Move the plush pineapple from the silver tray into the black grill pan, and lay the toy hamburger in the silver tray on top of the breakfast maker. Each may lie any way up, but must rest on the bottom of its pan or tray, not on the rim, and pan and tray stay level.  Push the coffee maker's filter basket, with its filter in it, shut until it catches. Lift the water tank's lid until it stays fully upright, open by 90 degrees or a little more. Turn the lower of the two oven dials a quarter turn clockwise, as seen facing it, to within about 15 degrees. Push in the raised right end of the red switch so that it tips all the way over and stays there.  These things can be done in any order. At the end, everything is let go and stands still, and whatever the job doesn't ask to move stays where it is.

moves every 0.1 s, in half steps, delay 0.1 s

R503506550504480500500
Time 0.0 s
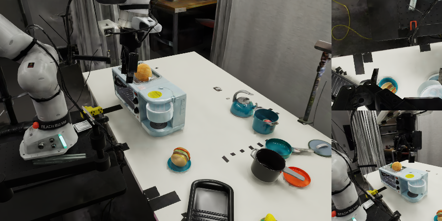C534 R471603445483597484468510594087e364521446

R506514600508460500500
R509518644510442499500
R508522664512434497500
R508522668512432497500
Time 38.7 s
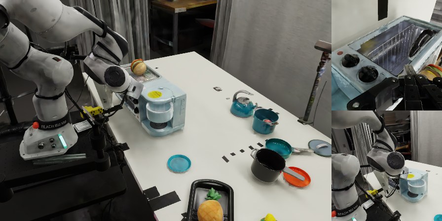C534 R458651513499558581463424554000e400528413

R500610492489512487500e658540488
R514588495491510487500
R526570496493512486500
R528560496493512488500
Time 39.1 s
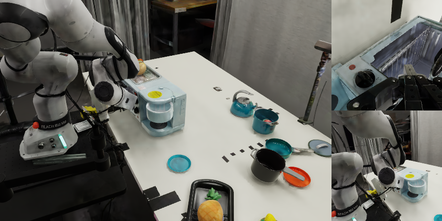C534 R456664515507558581462426556000e420531414

R524556495493510490500
R520550493492506493500e564532504
R520542493494504494500e552526505
R522536493494504494500
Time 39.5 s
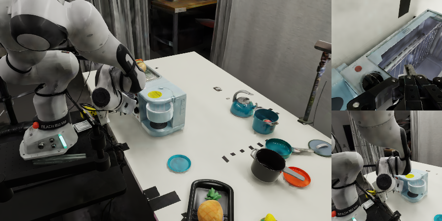C534 R458669517512557581462427557000e429536414

R522534493494504494500
R520534493494506494500
R518536493494504494500e536520506
R513532489494504496500e530520500
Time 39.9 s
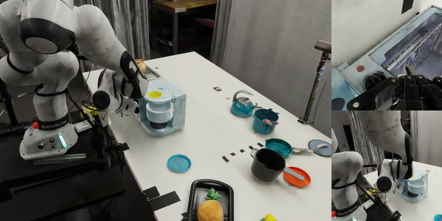C534 R460671518515556582462427557000e433538414

R511526487492502496500
R509522485492502498500
R507520486492500498500
R507520484492500498500
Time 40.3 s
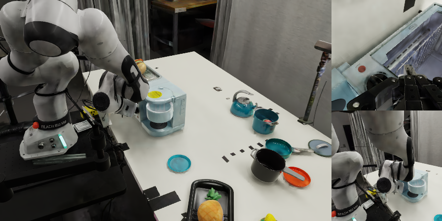C534 R461672519516555582462427557000e435539414

R507522484492500498500
R505520486492500500500
R501514490494500500500
R500508494
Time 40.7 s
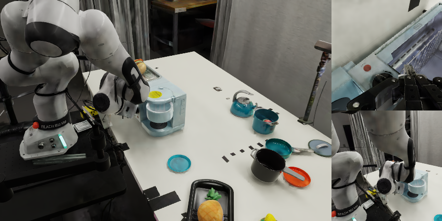C534 R462674517517557580462429559000e436539414

R498504496
hold
hold
hold
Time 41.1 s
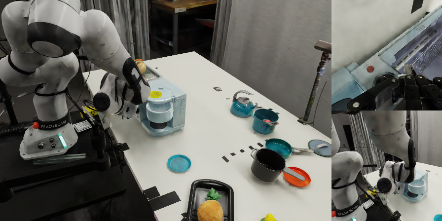C534 R461674516517558580462429559000e437540414

hold
R506500498
R510502493
R513502487
R513500485
R513496483
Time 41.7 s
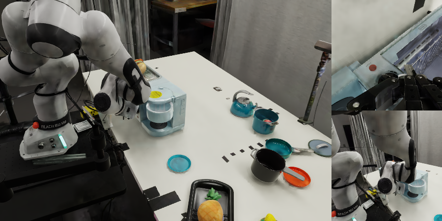C534 R463675515517558579461430560000e436540414

R513492481e480514465
R515490479e474514462
R519486479
R521484479
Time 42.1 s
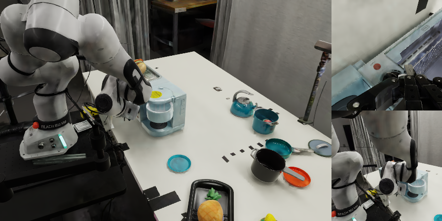C534 R463675514516559579461430560000e435542411

R523484477
R521486479
R523488479
R523490479e474506474
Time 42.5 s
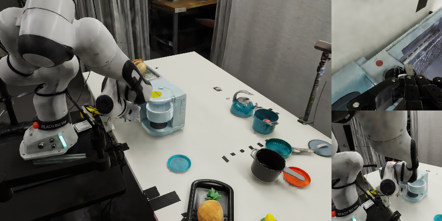C534 R464675512516558580461429559000e433543408

R519490481e476508475
R517494483
R515496485
R511496489
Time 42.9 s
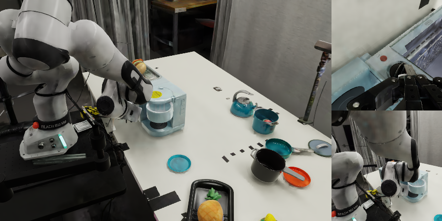C534 R466674510517558580461430559000e432544406

R509496489
R509496489
R509496489
R509496489
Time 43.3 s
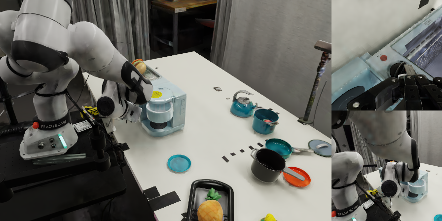C534 R466674510516558580461429559000e431545405

R509496489
R509496491
R506496494
hold
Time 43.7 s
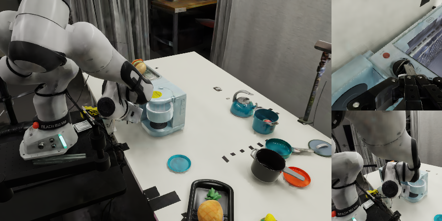C534 R468674508518558580462429560000e430545404

R496496504
R494496506
R492498506
R492500504
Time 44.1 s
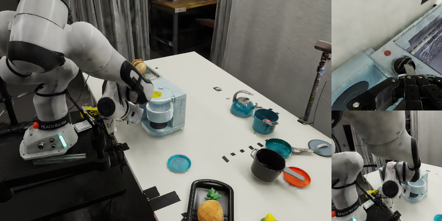C534 R468674508518558580462429560000e430545404

R492500502
R492500502
R494500502
R496500502
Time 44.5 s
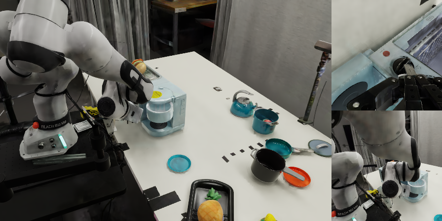C534 R467674508517558580462429559000e430545404

hold
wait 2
R494492492
R487482485498498502500
R470462474498490498500
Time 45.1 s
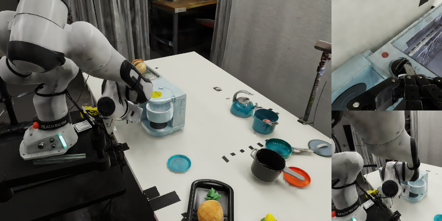C534 R467673509516557580462429559000e427543404

R456448463498486496500
R456440467501480486500
R461434480507474478500
R465440490508470473500
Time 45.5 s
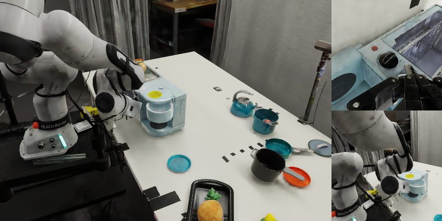C534 R464663506513555583450431553000e414537404

R470444500510468471500
R480462505509476481500e459456549
R491478509505484490500e489468543
R499492510504490496500
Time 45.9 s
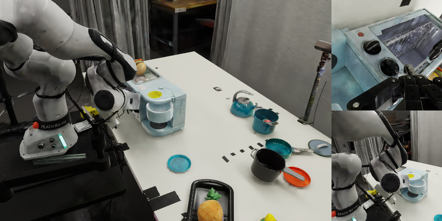C534 R462655506509550586437436544000e404531408

R503496510502492496500
R511496509502492496500
R515494511504494496500
R511496509502494496500
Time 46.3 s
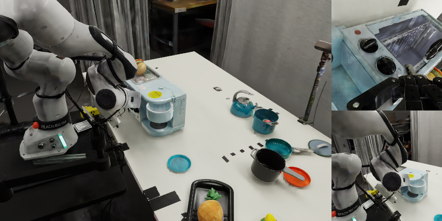C534 R463655508508550586435437542000e404530410

R506498508502496498500e520482531
R504500504e518482531
R504502504
R504502502
